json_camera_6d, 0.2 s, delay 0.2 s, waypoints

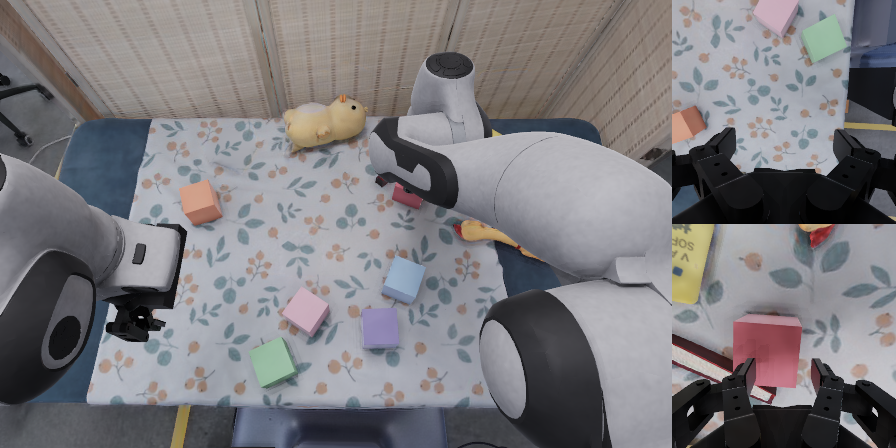R 173 -105 882, 2 40 92, -33 87 -37, 50. L -249 97 568, 3 37 93, -4 93 -37, 85. Camera 873, -2 -40 -91
{"right": {"position": [0.173, -0.105, 0.882], "rotation": [0.943, 0.299, -0.149, -0.333, 0.866, -0.374], "gripper": 0.050}, "left": {"position": [-0.249, 0.097, 0.568], "rotation": [0.999, 0.023, -0.040, -0.036, 0.929, -0.367], "gripper": 0.085}}

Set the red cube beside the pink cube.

{"right": {"position": [0.183, -0.117, 0.895], "rotation": [0.914, 0.364, -0.181, -0.406, 0.838, -0.365], "gripper": 0.085}, "left": {"position": [-0.249, 0.097, 0.568], "rotation": [0.999, 0.023, -0.040, -0.036, 0.929, -0.367], "gripper": 0.085}}
